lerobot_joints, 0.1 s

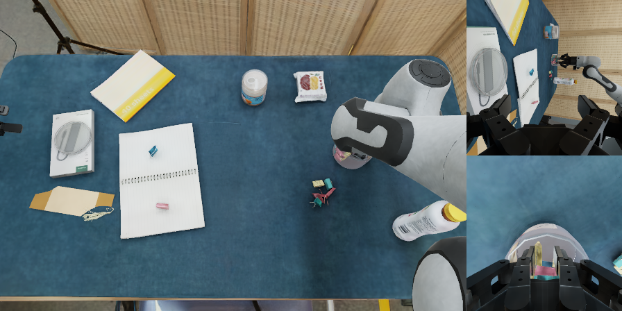R joints 0 29 -6 -118 5 147 66, 588 -318 47, 0 0 -100, -86 51 0, 24. L joints 39 65 16 -55 -64 58 2, 551 536 158, 7 -96 -26, 2 -26 97, 85. Camera 234 -14 824, 37 3 -93, 7 -100 -1
{"right_j1.pos": 0.0, "right_j2.pos": 28.6, "right_j3.pos": -6.5, "right_j4.pos": -118.2, "right_j5.pos": 5.3, "right_j6.pos": 146.6, "right_j7.pos": 65.6, "right_grip.pos": 28, "left_j1.pos": 39.0, "left_j2.pos": 65.2, "left_j3.pos": 16.1, "left_j4.pos": -54.6, "left_j5.pos": -64.2, "left_j6.pos": 58.1, "left_j7.pos": 2.4, "left_grip.pos": 100}

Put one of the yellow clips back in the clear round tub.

{"right_j1.pos": 0.1, "right_j2.pos": 28.6, "right_j3.pos": -6.5, "right_j4.pos": -118.2, "right_j5.pos": 5.3, "right_j6.pos": 146.6, "right_j7.pos": 65.6, "right_grip.pos": 4, "left_j1.pos": 39.0, "left_j2.pos": 65.2, "left_j3.pos": 16.1, "left_j4.pos": -54.6, "left_j5.pos": -64.2, "left_j6.pos": 58.1, "left_j7.pos": 2.4, "left_grip.pos": 100}
